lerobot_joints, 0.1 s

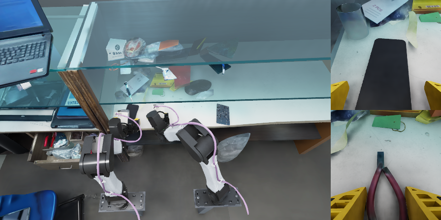R joints 40 119 62 19 30 21, 440 37 16, 84 5 -54, 6 -100 0, 46. L joints 3 100 28 45 9 4, 411 213 32, 89 -12 -45, -13 -99 1, 93. Camera -132 -1 956, 54 0 -84, -4 -100 -3
{"right_j1.pos": 39.9, "right_j2.pos": 119.1, "right_j3.pos": 62.0, "right_j4.pos": 19.0, "right_j5.pos": 30.1, "right_j6.pos": 21.3, "right_grip.pos": 49, "left_j1.pos": 3.2, "left_j2.pos": 100.1, "left_j3.pos": 28.3, "left_j4.pos": 44.8, "left_j5.pos": 9.4, "left_j6.pos": 4.4, "left_grip.pos": 100}

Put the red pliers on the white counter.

{"right_j1.pos": 39.9, "right_j2.pos": 119.1, "right_j3.pos": 62.0, "right_j4.pos": 19.0, "right_j5.pos": 30.3, "right_j6.pos": 21.3, "right_grip.pos": 46, "left_j1.pos": 3.2, "left_j2.pos": 100.1, "left_j3.pos": 28.3, "left_j4.pos": 44.8, "left_j5.pos": 9.4, "left_j6.pos": 4.3, "left_grip.pos": 100}
